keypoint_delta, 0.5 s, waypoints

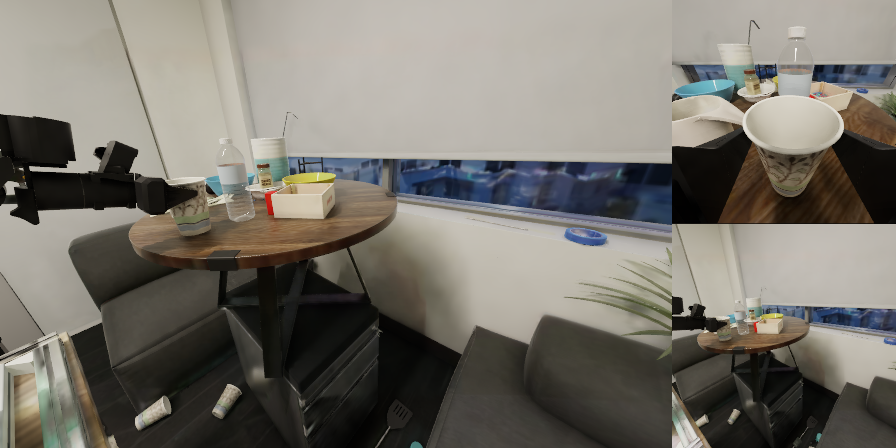R -332 93 472, 57 21 79, 81 1 -59, 79. Camera 190, -2 36 93, 100 5 0

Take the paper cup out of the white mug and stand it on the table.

R499503500504501498497500503
